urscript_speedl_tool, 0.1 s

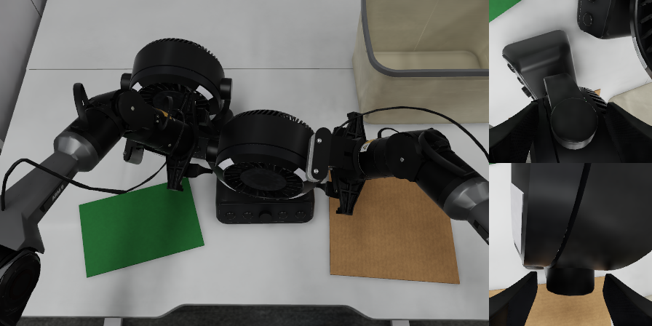R 134 674 336, -36 87 34, 16 -31 94, 64. L -77 675 370, 49 85 19, 16 -31 94, 65. Camera 854, -1 89 45, 100 2 0

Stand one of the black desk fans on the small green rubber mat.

speedl(in_tool([0.006, -0.004, 0.000, 0.00, 0.00, 0.00]), a=5) # right
rq_move(92) # right
speedl(in_tool([0.000, 0.000, 0.000, 0.00, 0.00, 0.00]), a=5) # left
rq_move(92) # left
